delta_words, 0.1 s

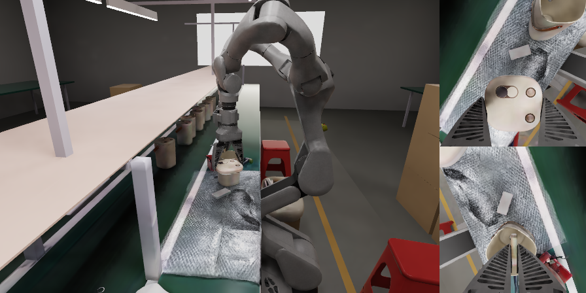R 30 465 1253, 0 100 0, -87 0 50, 11. L 34 450 1008, 0 100 0, 91 0 41, 114. Camera 665, 0 34 94, 100 0 0

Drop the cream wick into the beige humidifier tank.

R right 6 away 4 tipaway 0 close 2 L right 0 close 4
